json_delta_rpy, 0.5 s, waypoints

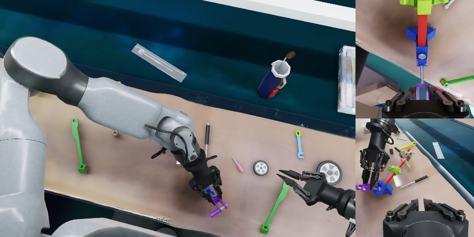R 309 -290 175, 29 74 -61, 93 -37 0, 14. L 196 -134 114, -46 -54 -71, 74 -67 2, 24. Camera 136 -28 1060, 28 7 -96, 24 -97 0

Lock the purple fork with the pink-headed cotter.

{"right": {"position": {"x": 0.0, "y": -0.1, "z": -0.3}, "rotation": {"roll": 0.0, "pitch": 0.0, "yaw": 0.1}, "grip": 0.14}, "left": {"position": {"x": 4.8, "y": 5.4, "z": -7.9}, "rotation": {"roll": 0.1, "pitch": 0.0, "yaw": 0.2}, "grip": 0.14}}
